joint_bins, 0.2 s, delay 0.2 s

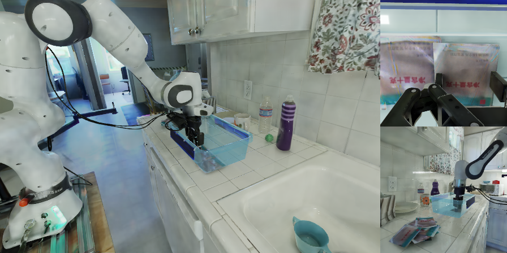R joints -40 21 36 -125 -18 142 13, 560 -42 14, 1 1 -100, 9 100 1, 64. Camera 156 -695 438, 47 79 -38, 84 -53 -7

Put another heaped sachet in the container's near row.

128 128 128 128 128 128 128 230
